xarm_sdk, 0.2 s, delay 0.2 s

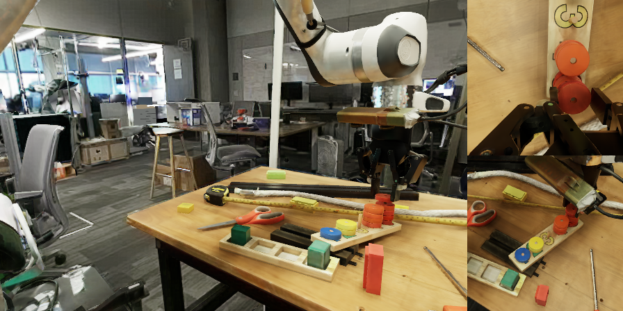R 675 -69 79, -10 -1 -100, 16 99 -3, 35. Camera 63 -305 298, 63 74 -22, 76 -65 -3
arm.set_servo_cartesian([675.2, -68.7, 79.5, -178.3, -5.5, 170.9])
arm.set_gripper_position(371)

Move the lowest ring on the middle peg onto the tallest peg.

arm.set_servo_cartesian([673.4, -68.8, 72.1, -178.3, -5.3, 170.8])
arm.set_gripper_position(3)
